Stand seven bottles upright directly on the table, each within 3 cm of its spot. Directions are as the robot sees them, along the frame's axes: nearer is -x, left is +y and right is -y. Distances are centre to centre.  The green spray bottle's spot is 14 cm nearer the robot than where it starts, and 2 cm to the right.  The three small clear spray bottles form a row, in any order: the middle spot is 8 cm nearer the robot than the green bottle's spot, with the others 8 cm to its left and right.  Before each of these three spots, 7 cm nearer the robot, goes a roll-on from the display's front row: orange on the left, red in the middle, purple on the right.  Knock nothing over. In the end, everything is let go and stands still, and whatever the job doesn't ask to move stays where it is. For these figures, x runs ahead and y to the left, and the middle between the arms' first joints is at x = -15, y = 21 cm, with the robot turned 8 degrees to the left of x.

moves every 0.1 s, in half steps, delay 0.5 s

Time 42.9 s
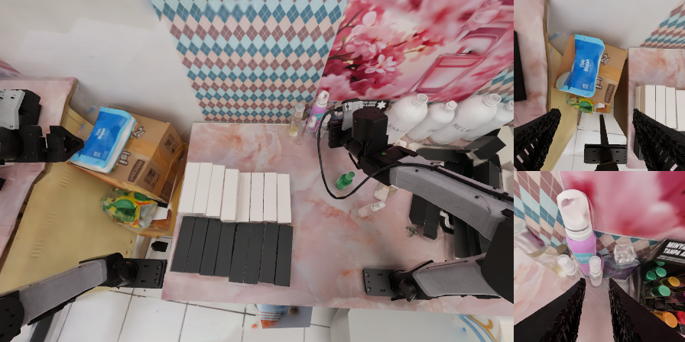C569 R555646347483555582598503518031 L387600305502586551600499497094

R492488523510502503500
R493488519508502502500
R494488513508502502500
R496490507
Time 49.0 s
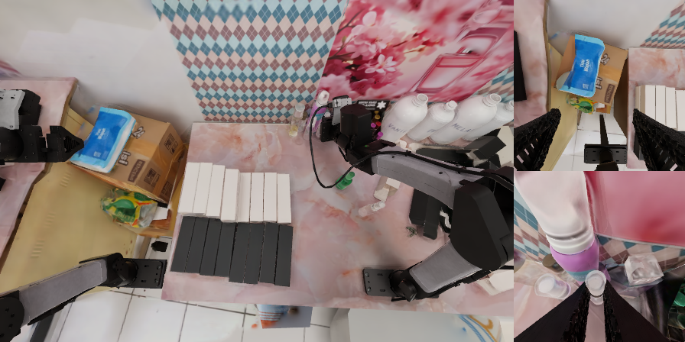C569 R552650356484553583598504517017 L387600305502586551600499497094

R503464497508500502490
R502470499508500502490
R502486499
hold
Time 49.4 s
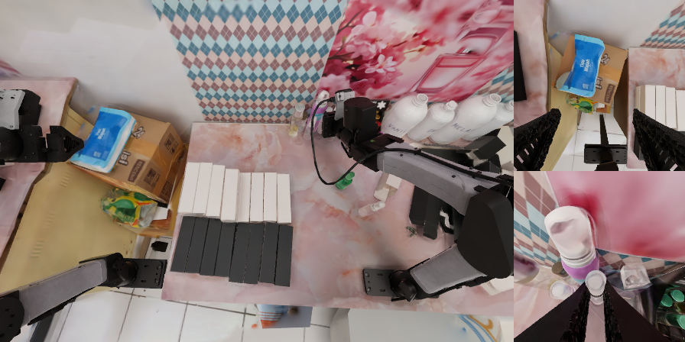C569 R552648356484554583598503517017 L387600305502586551600499497094

R502508499
R501508498
R501506498
R501506498
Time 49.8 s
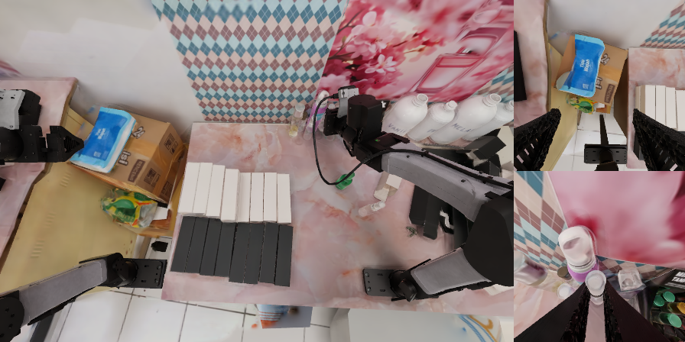C569 R552642356483550585598504517017 L387600305502586551600499497094

R501508498
R500506500
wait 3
R495500472
R489500441
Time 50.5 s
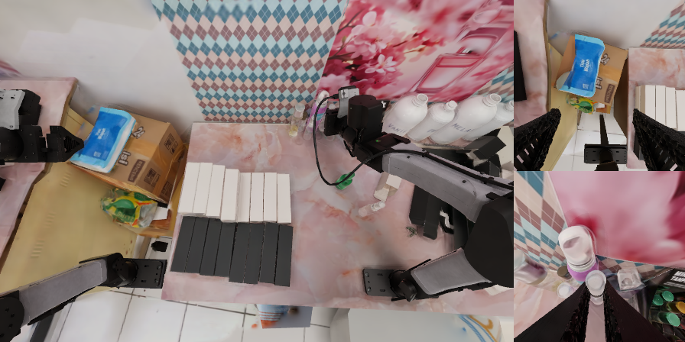C569 R553643355483551584598504517017 L387600305502586551600499497094

R485496417
R481480439
R479474441505502503490
R486482436505506505490
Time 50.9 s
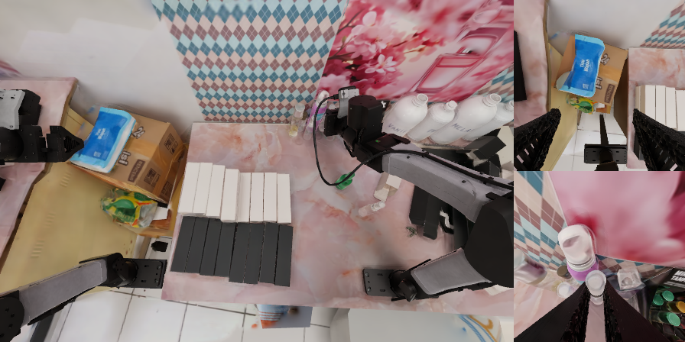C569 R553644355483551584598504517017 L387600305502586551600499497094

R485492417501506504490
R486490436501506504490
R489488439502508507490
R491496431501508504490
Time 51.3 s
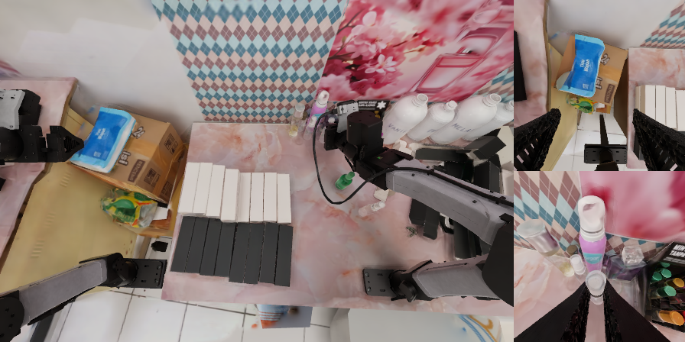C569 R551644343482552584598501520017 L387600305502586551600499497094

R490504413497508503490
R493498434499508504490
R499500434497510503490
R505510425494510500490
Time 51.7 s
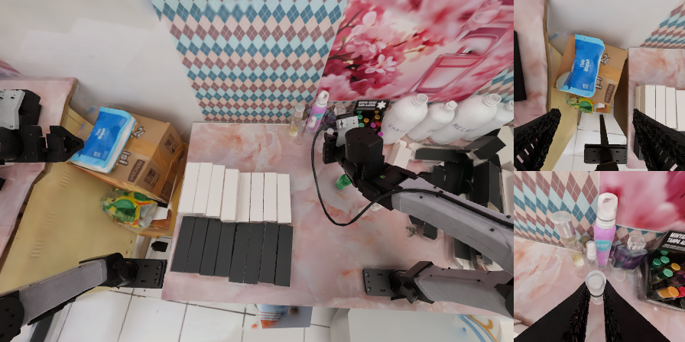C569 R549642332482550585598502520017 L387600305502586551600499497094

R502518407492508498490
R507516427491508496490
R522516431491510496490
R534520426491512496490
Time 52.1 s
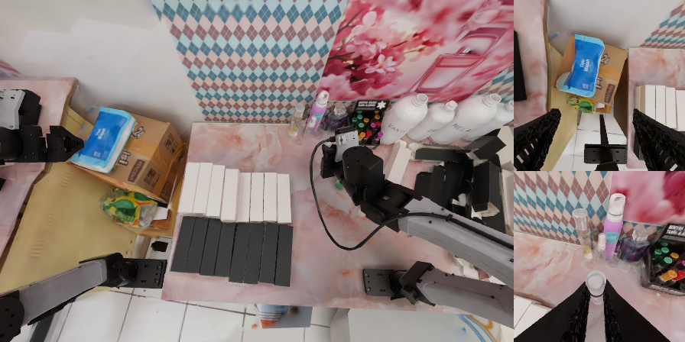C569 R546640322480547586598504521017 L387600305502586551600499497094

R541524407491510494490
R534522428491510494490
R551524439492512492490
R567528441490512491490
